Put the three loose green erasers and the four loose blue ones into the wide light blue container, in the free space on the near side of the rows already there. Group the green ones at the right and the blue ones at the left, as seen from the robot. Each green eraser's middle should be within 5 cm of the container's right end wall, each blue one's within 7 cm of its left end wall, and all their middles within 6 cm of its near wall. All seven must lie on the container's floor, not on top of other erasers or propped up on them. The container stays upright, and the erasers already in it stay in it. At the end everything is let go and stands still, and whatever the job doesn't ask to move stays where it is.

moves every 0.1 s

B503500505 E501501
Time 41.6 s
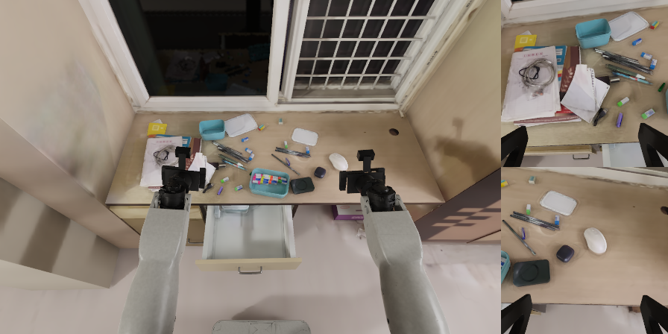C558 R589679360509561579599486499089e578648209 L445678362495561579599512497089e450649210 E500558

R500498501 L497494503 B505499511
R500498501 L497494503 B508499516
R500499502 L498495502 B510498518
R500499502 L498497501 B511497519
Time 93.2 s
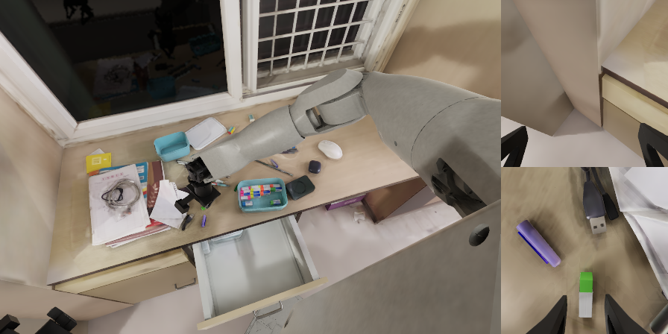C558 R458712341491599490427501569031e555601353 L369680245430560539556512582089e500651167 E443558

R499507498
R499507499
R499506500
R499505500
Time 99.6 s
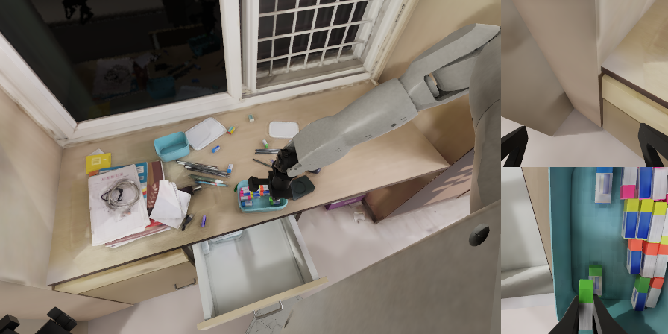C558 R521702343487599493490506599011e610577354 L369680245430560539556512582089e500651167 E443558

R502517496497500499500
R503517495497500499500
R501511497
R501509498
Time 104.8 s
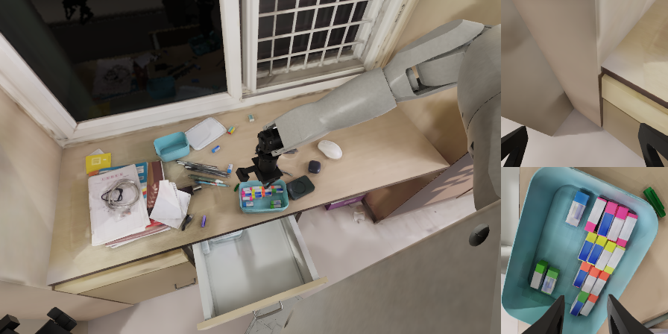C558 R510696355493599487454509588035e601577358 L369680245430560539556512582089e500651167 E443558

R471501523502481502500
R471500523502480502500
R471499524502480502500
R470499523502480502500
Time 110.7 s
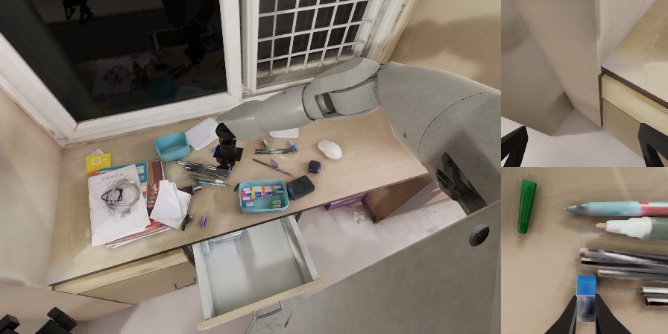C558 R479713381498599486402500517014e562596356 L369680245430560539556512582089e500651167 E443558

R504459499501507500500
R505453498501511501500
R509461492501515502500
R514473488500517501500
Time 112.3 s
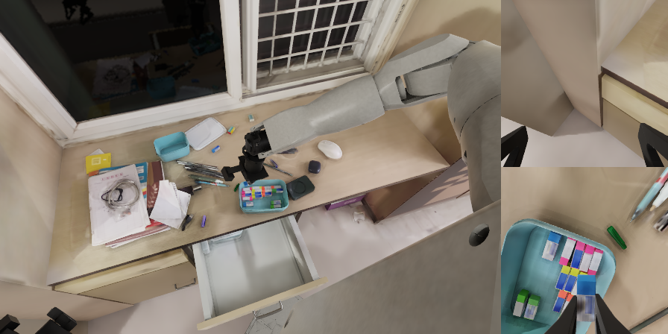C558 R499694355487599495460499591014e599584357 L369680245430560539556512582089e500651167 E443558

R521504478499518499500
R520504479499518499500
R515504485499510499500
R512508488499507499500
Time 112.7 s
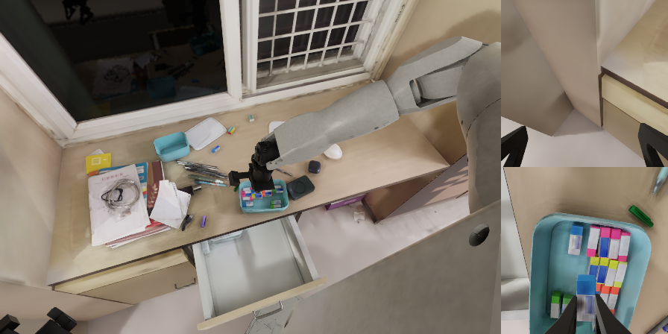C558 R506695347486599498482499598014e605584354 L369680245430560539556512582089e500651167 E443558

R507507491499509500500
R506506492499508500500
R506509492499504499500
R503509495e496501502
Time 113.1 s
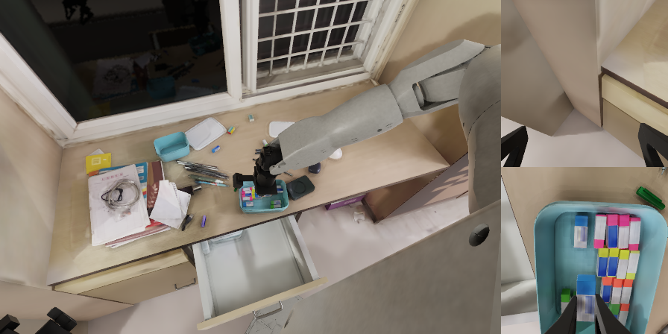C558 R509697346487599499491500600014e607584353 L369680245430560539556512582089e500651167 E443558

R500508498500502500500e494500503
R495505501
R490499506
R493502504
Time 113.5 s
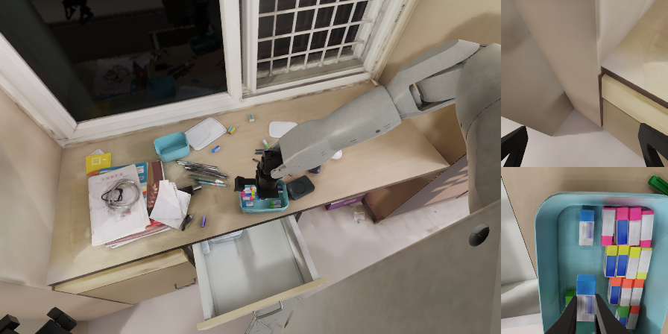C558 R510700344488599499492500600014e605584354 L369680245430560539556512582089e500651167 E443557

R495505502
R496504501
R496501500
R497500500
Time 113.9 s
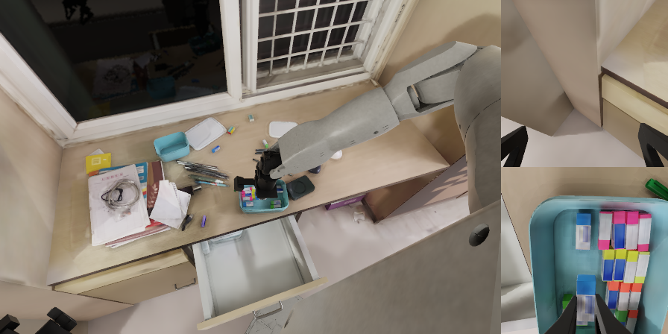C558 R509701345488599499493500600014e605585354 L369680245430560539556512582089e500651167 E443557

R497500501
R498501501
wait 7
R500504500
R500506500
R499510500500501500500
R499513500
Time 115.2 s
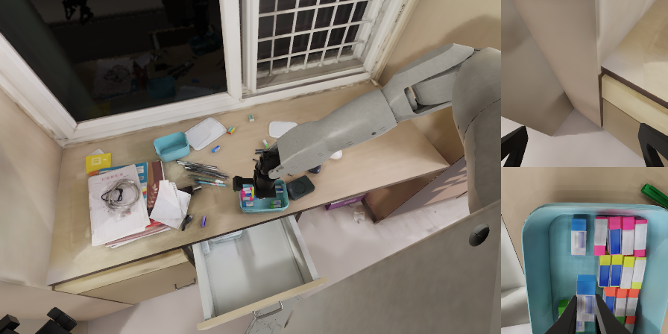C558 R508703346487599500493499600014e604586353 L369680245430560539556512582089e500651167 E443557

R500516498
R500516499
R502515498e493504502
R502514497499501500500e493502502
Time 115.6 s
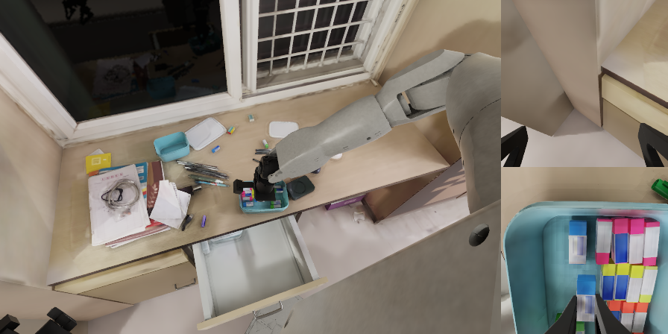C558 R510709344488599499493500600014e602589353 L369680245430560539556512582089e500651167 E443557

R498508501
R493503505
R496504503
R500506500
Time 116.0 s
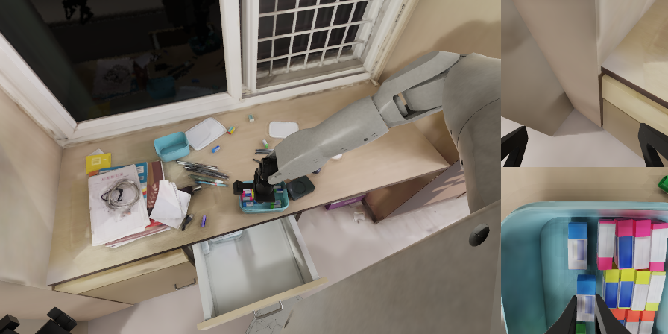C558 R508711345487599499494500600014e601590353 L369680245430560539556512582089e500651167 E443557

R501506499
R501506499
R500505499e494500503
R499504499e493499504
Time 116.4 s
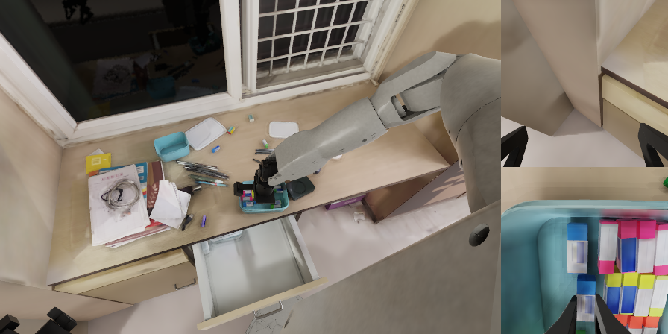C558 R509713345487599499494500600014e599590353 L369680245430560539556512582089e500651167 E443557

R494500501
R488498504
R492500501
R496501498
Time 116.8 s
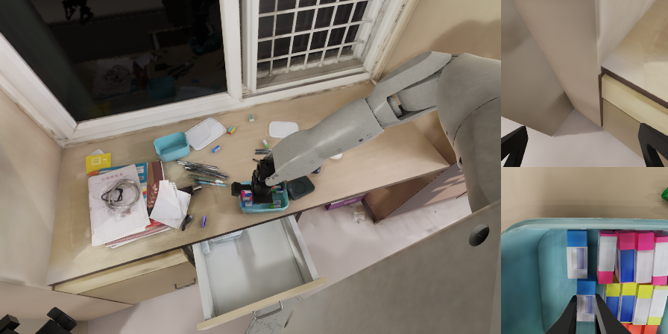C558 R506713345486599500494500600014e598590354 L369680245430560539556512582089e500651167 E443557

R499502498
hold
hold
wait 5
R500501501500500500514
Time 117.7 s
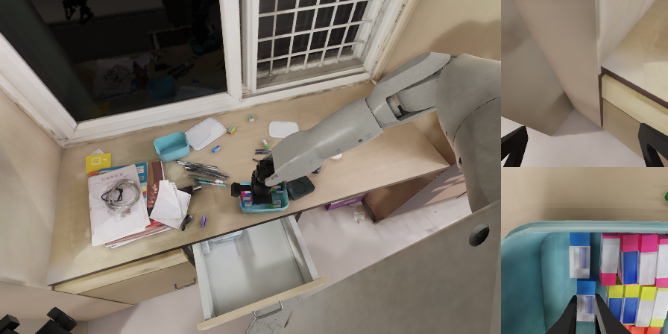C558 R506713345487599499494500600016e598591354 L369680245430560539556512582089e500651167 E443557

R500501501500500500506
hold
hold
hold
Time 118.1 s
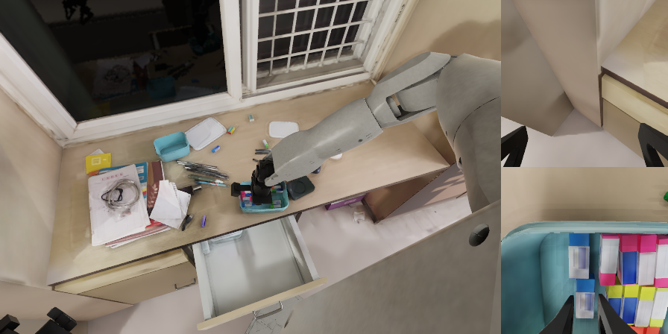C558 R506713345487599499494500600020e598590354 L369680245430560539556512582089e500651167 E443557

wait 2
R500500500
R500499500
R500496499
R500494500
R500490499
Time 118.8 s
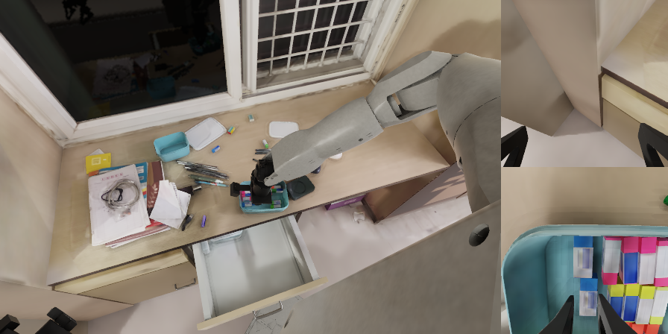C558 R506711344487599499494501600020e598589354 L369680245430560539556512582089e500651167 E443557

R501487501
R500482502e502486506
R499480503e502484507
R490475515501496500512
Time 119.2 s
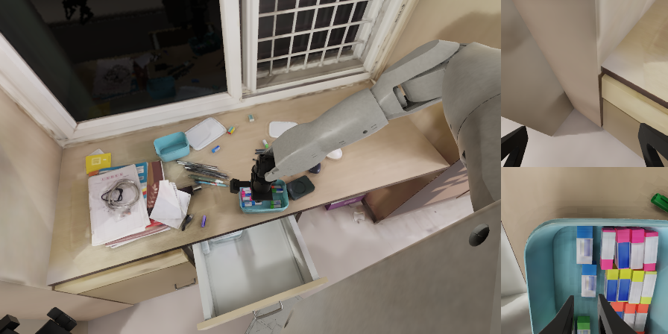C558 R506705344487599498494501600020e599585356 L369680245430560539556512582089e500651167 E443557

R485474523501494501512
R480481529501493501507
R480490533501492500500
R479494534501492500500
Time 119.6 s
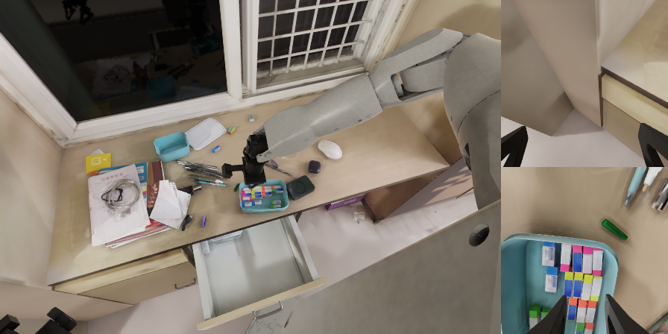C558 R499697355487599497484501599031e596581358 L369680245430560539556512582089e500651167 E443557

R477498530501491500500
R476500528500491501500
R474500528500491501500
R483500520501495501500
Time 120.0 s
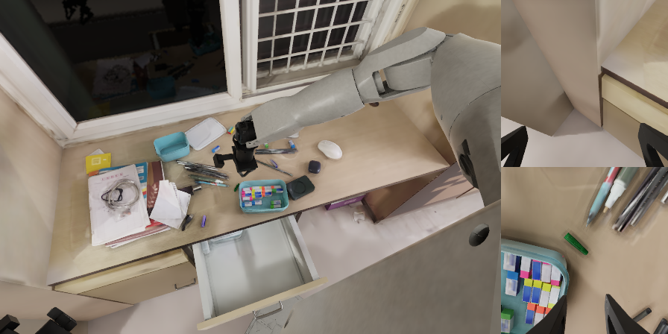C558 R491696368488599496471501596031e587582360 L369680245430560539556512582089e500651167 E443557

R483500521501494501500
R481502522499491501500
R479504531501491500500
R481500520501495501500
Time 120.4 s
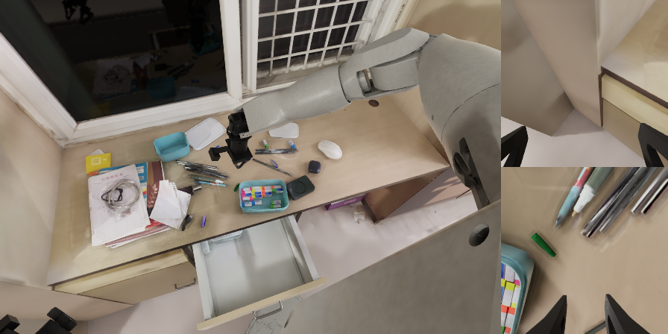C558 R486697378489599494462501592031e580583361 L369680245430560539556512582089e500651167 E443557

R479498519501494501500
R480501522500491501500
R477502531501491500500
R483500519500494501500
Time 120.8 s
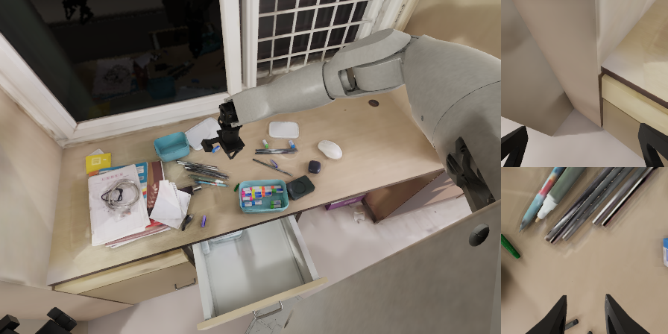C558 R479696386489599493453501588031e572584362 L369680245430560539556512582089e500651167 E443557

R482501518500494501500e481510497
R481504521500491500500e475513495
R482509530501491499500
R486506514499494500500
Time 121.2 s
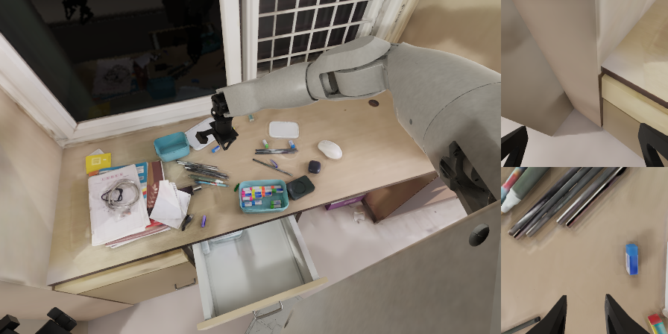C558 R472696397490599492444501583031e562588361 L369680245430560539556512582089e500651167 E443557

R483507513500494500500
R482510517500493500500
R485511524501494500500
R486508512500495500500
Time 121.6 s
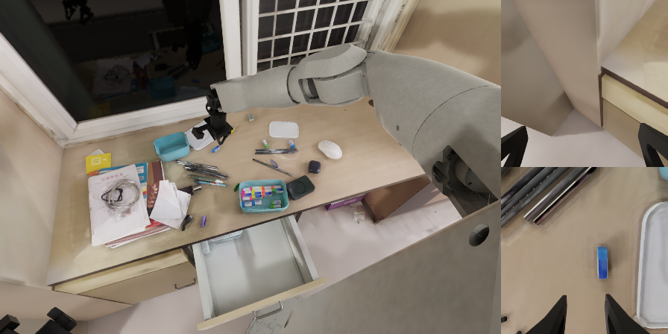C558 R466699405490599491438500578031e551591358 L369680245430560539556512582089e500651167 E443557

R490510506500496500500
R493513504500496500500
R496514504e485515490
R498513502e487514490
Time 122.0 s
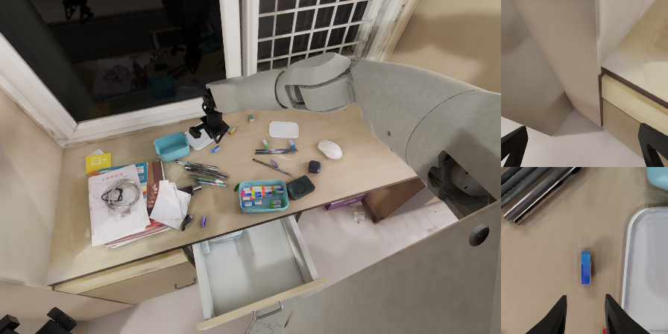C558 R462700408489599492434499575031e544593355 L369680245430560539556512582089e500651167 E443557

R499514499499498499500
R502513498
R501512498
R501512498
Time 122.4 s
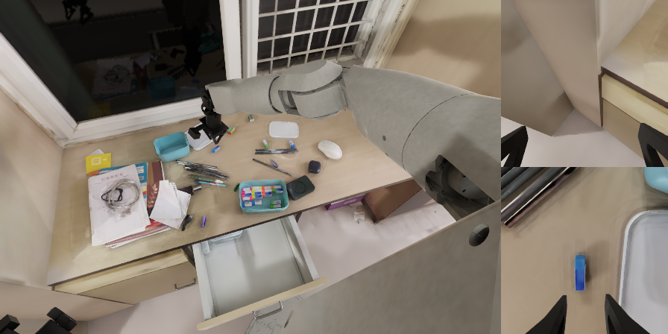C558 R462703409490599491434500575031e540596353 L369680245430560539556512582089e500651167 E443557

R502512497
R502510496
R502507496
R502505498
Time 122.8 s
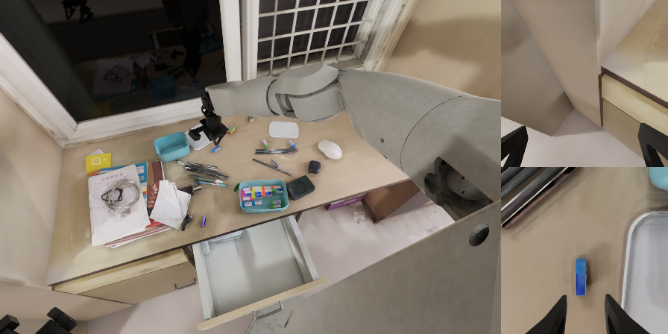C558 R462705409490599491434500575031e539597352 L369680245430560539556512582089e500651167 E443557

R503505498
R503505498
R502505498
R502504498
R501504499
R501503500
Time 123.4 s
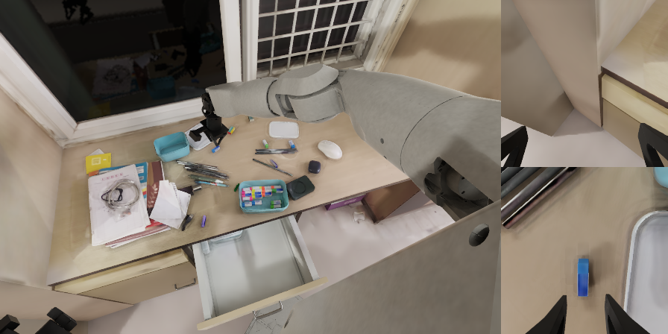C558 R462705408490599491433501574031e539597352 L369680245430560539556512582089e500651167 E443557

R500502499
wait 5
R501503500
R501505500
R501508499
R499510498
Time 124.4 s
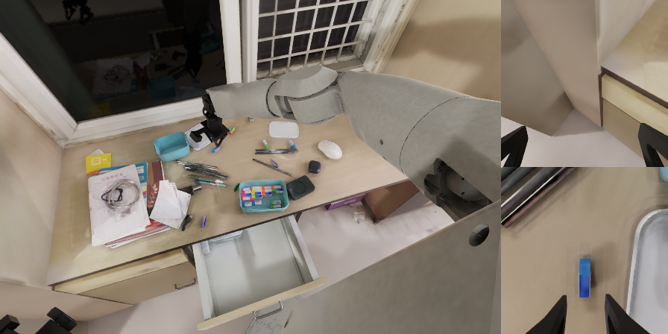C557 R463707408491599491433501574031e538598351 L369680245430560539556512582089e500651167 E443557

R499512497500500501500
R498512496
R499512497
R499511499
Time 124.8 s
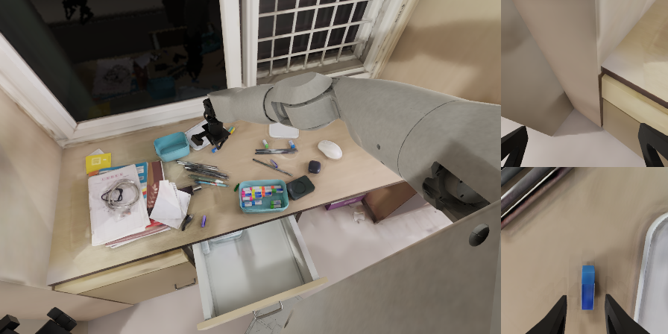C557 R463711408491599491433500574031e536600349 L369680245430560539556512582089e500651167 E443557

R498509499
R497507498
R497505498
R498504499
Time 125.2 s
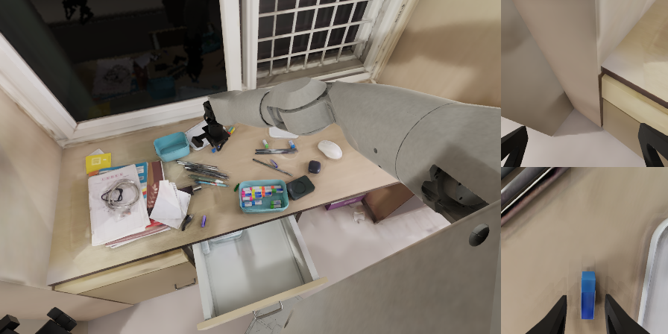C557 R463713408491599491433500574031e534602347 L369680245430560539556512582089e500651167 E443557

R498502500500500501476
R498501500500500501476
R498501499500500501490
hold
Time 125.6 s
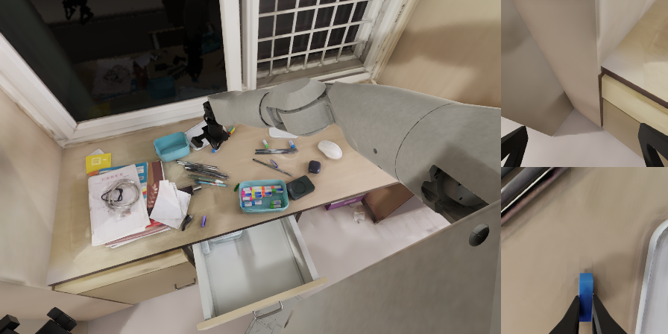C557 R462713407490599491433500574010e534602347 L369680245430560539556512582089e500651167 E443557

hold
hold
hold
R500498501
R500496500
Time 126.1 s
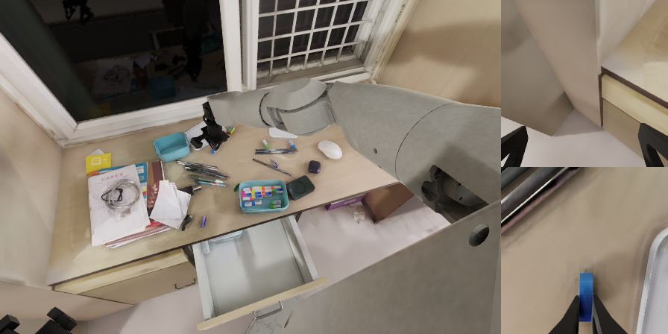C557 R462713406490599491432500574010e535601348 L369680245430560539556512582089e500651167 E443557

R502482499
R504469499500502500500
R508463496500504500500
R510469497501505500500
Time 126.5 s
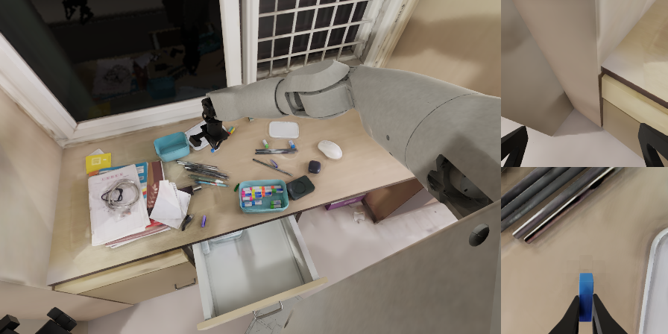C557 R464704402490599490435501576010e546595355 L369680245430560539556512582089e500651167 E443557

R513470490500505500500
R510478490500504500500
R510484480499505500500
R514488475500508500500
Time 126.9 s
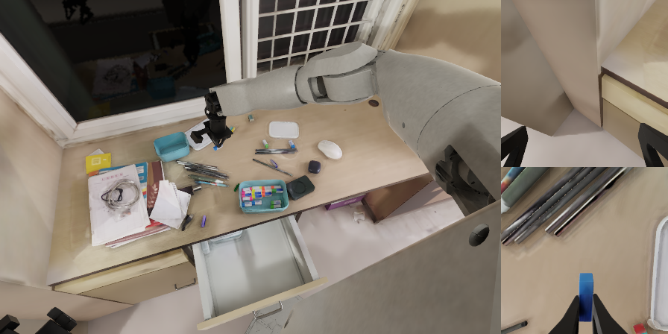C557 R467697398491599491440501580010e557590359 L369680245430560539556512582089e500651167 E443557

R515488467499507500500e538497503
R518496481500505499500e528501501
R521504481500506498500
R522505474499508498500
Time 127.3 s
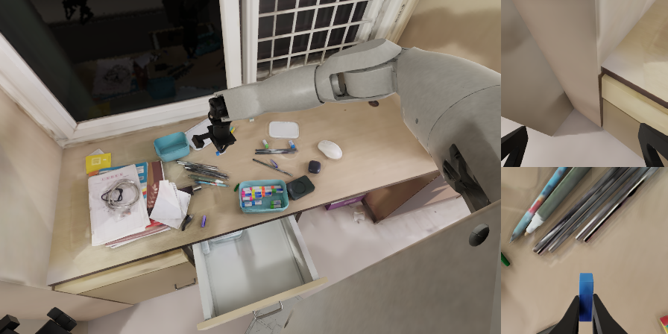C557 R472693386489599492450501586010e569588360 L369680245430560539556512582089e500651167 E443557

R521503464498508499500
R515503478499505500500
R516502480499505499500
R517501476500508499500
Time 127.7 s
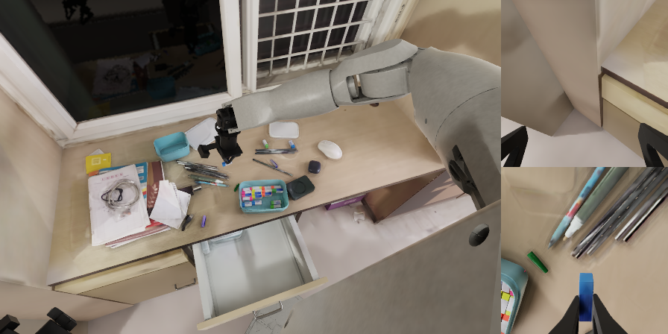C557 R478694377489599491457503590010e577588360 L369680245430560539556512582089e500651167 E443557

R518499468499509500500
R516504476499505499500
R518505477499505498500
R517502475500508499500
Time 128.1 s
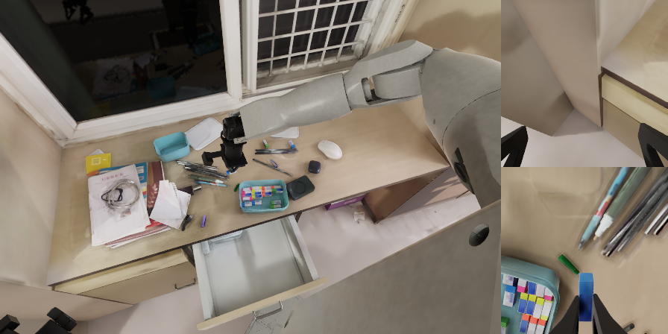C557 R483693367488599493466503594010e584588359 L369680245430560539556512582089e500651167 E443557

R520501466498508500500
R517504477498505499500
R519506478499505498500
R518503475500508499500
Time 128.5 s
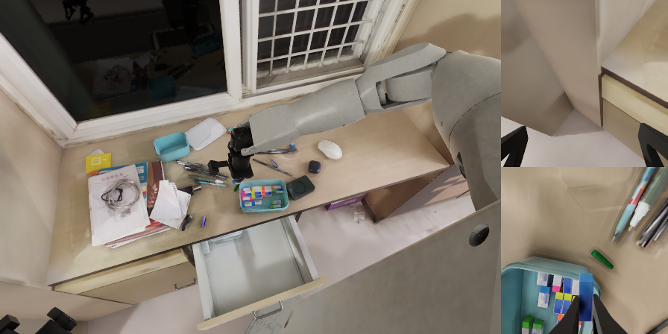C557 R488694357488599493476504597010e591589357 L369680245430560539556512582089e500651167 E443557

R517500467498508500500
R517505474498505498500
R516508479499504498500e506497500
R513508482500505499500e504496501
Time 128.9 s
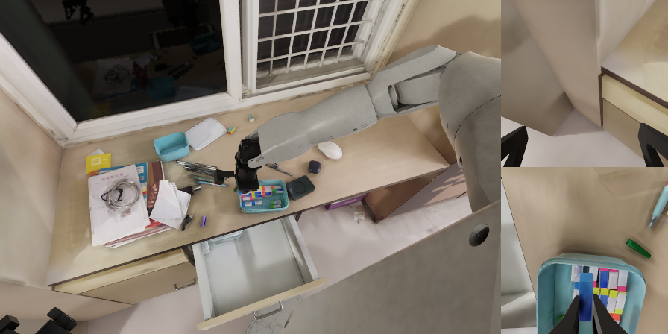C557 R495695345489599492487506599010e596589355 L369680245430560539556512582089e500651167 E443557

R508503485500504500500
R501499490500503502500
R502501493
R505506494499502500500
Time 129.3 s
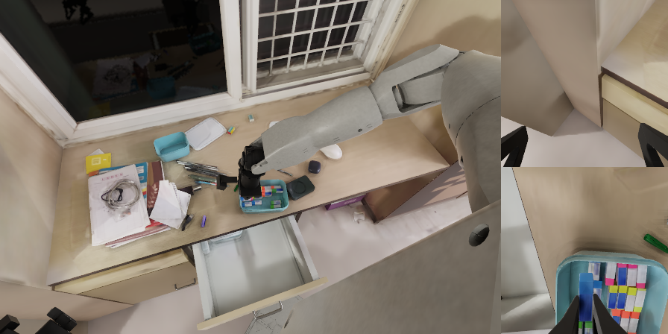C557 R496695341487599493491506599011e597588355 L369680245430560539556512582089e500651167 E443557

R504508496e497498503
R503509496e495498504
R498505499
R492500504502501502500
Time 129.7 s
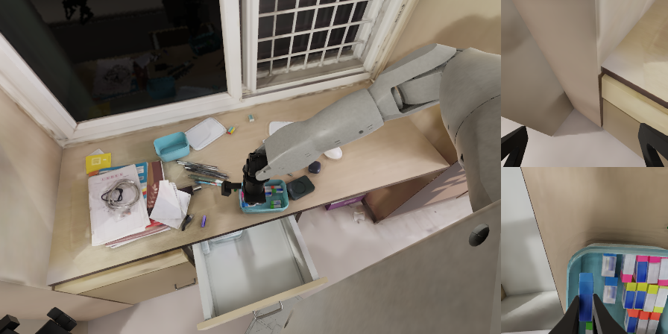C557 R500699338488599492492507599011e597588356 L369680245430560539556512582089e500651167 E443557

R494502504
R498506501
R498505500e493497504
R497502500e493496505
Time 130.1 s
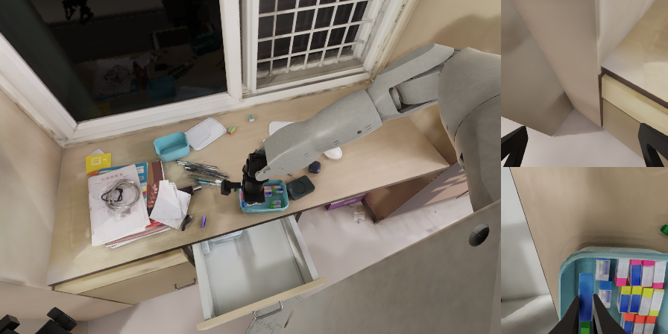C557 R500701338488599492493507599011e596588356 L369680245430560539556512582089e500651167 E443557

R495498502
R491495506
R493497505
R498500502
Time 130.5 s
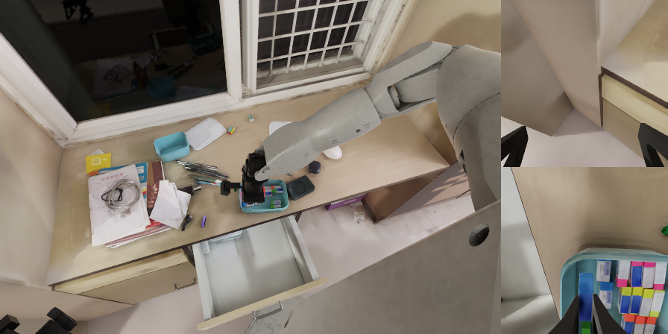C557 R499700339488599493493506600010e595587356 L369680245430560539556512582089e500651167 E443557

hold
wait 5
R500504500
R500506500499500500500
R500511500498501499500
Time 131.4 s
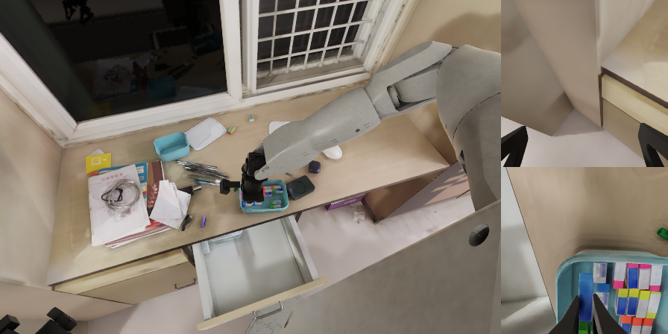C557 R498701340487599493493506600010e595587357 L369680245430560539556512582089e500651167 E443557

R500514499
R500516497498500500500
R502516495497500499500e491502502
R503511497e492499504
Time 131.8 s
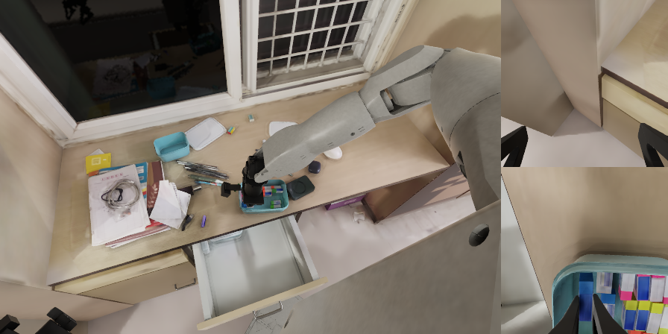C557 R499706339487599490494509599010e593589356 L369680245430560539556512582089e500651167 E443557

R498506500
R491503504499500502500
R495504501
R500507500
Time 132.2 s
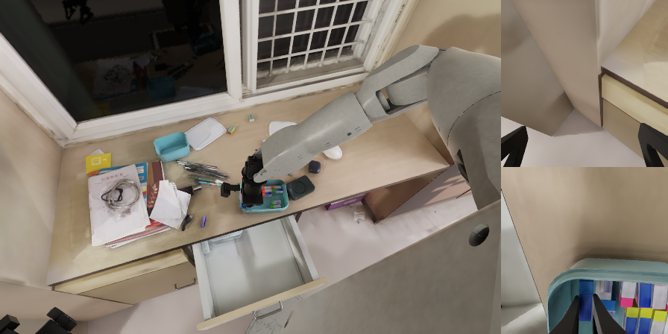C557 R498708339488599489494511599010e591589357 L369680245430560539556512582089e500651167 E443557

R501508499
R501509498
R502508497e494501502
R502507497e495500502
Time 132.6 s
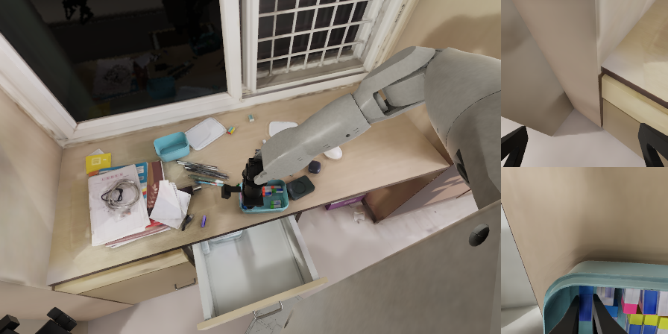C557 R500711338488599488493511599010e590589357 L369680245430560539556512582089e500651167 E443557

R499504500
R494501503
R496502501
R499502499
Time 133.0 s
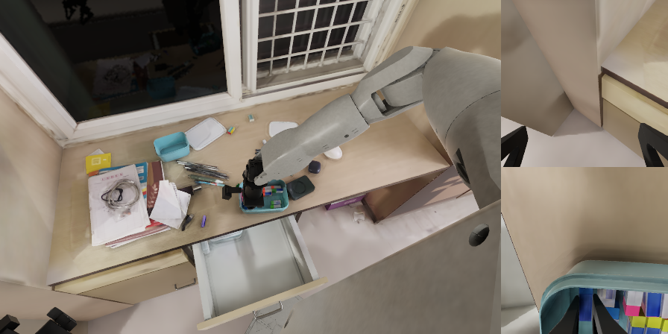C557 R499712339488599488494511599010e589589357 L369680245430560539556512582089e500651167 E443557

R500502498
R500502499
R500502499
R500502499
R500502499
R501502499
hold
R500501500500500500505
R500501500500500500505
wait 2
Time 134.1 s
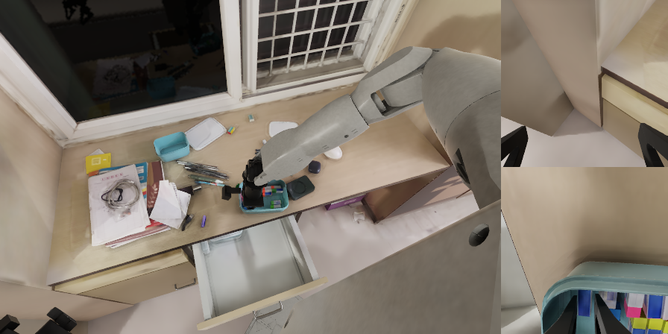C557 R499712339488599488494511599014e589589357 L369680245430560539556512582089e500651167 E443557

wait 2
R501500501
R501499502
R501497503
R501494504
R501490506
R502487508
